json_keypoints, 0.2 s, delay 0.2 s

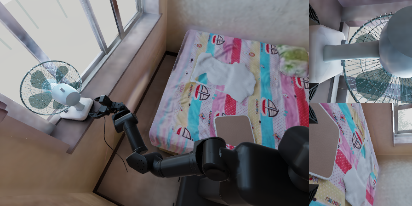R 314 -219 196, 75 61 -26, 63 -78 -1, 94. L 136 957 364, -12 97 -19, 99 13 5, 94. Camera -152 385 1164, 47 20 -86, 32 -95 -4
{"right": {"points": [224.1, -292.4, 227.4, 278.0, -174.9, 196.3, 350.0, -263.8, 195.6]}, "left": {"points": [150.3, 840.5, 386.7, 192.5, 964.8, 366.6, 79.7, 949.9, 360.8]}}

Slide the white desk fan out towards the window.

{"right": {"points": [224.2, -292.4, 227.5, 278.2, -175.0, 196.4, 350.0, -263.8, 195.8]}, "left": {"points": [153.6, 815.2, 393.3, 196.6, 939.4, 373.4, 83.3, 925.0, 367.4]}}
